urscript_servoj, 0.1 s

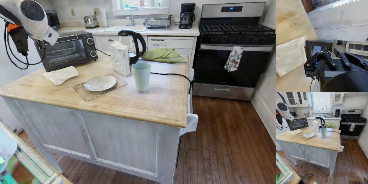R joints 23 -7 7 -147 113 142 -47, 431 355 211, 31 83 -47, 17 44 88, 40. Camera 25 -564 383, 70 47 -53, 53 -85 -5
servoj([0.4016, -0.1156, 0.1292, -2.5676, 1.9653, 2.4808, -0.8159])
rq_move(140)

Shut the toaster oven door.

halt
